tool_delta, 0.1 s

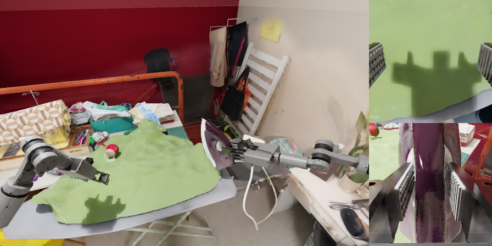R 183 531 566, -69 35 64, 67 -4 74, 30. L -354 590 442, 7 93 36, 98 -1 -19, 79. Base. Camera 724, -1 58 82, 100 1 0

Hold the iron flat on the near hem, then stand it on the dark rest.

R492523486493513503470 L500500500500500500502 B500500500
